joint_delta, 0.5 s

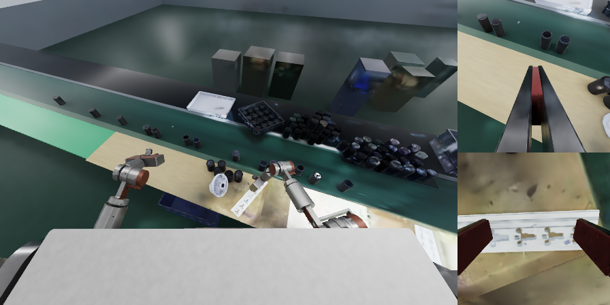R joints 121 -90 -107 -49 16 69 -33, 475 -180 62, 15 16 -98, 70 -72 -1, 84. L joints -84 -88 105 -114 12 62 -18, 556 421 294, 74 1 -68, 3 -100 2, 0. Torso joints 272. Base. Camera 62 2 1005, 59 0 -81, 0 -100 0

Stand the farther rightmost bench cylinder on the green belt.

R550486510556650424270501 B500500500
